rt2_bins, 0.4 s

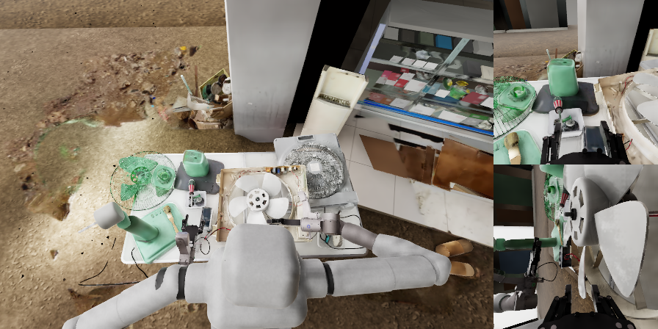R 233 -93 161, 15 90 -41, 2 -42 -91, 29. L 260 250 175, 98 -6 -20, -6 -100 0, 59. Camera -6 28 1195, 46 -2 -89, -3 -100 0

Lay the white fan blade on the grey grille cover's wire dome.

0 130 139 119 128 128 128 148 128 128 128 128 128 128 41
